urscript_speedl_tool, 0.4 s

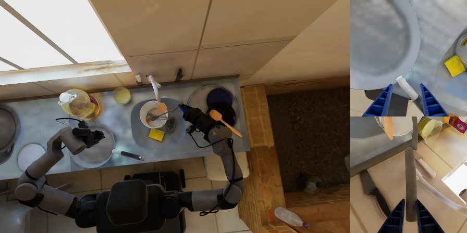R 35 1047 215, -64 49 59, -73 -63 -27, 15. L -433 1135 27, 6 100 4, 80 -8 59, 40. Camera 1453, 0 99 14, 100 0 0

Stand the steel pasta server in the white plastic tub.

speedl(in_tool([0.082, 0.039, 0.096, -0.05, 0.07, -0.65]), a=5) # right
rq_move(255) # right
speedl(in_tool([0.000, 0.000, 0.000, 0.00, 0.00, 0.00]), a=5) # left
rq_move(155) # left
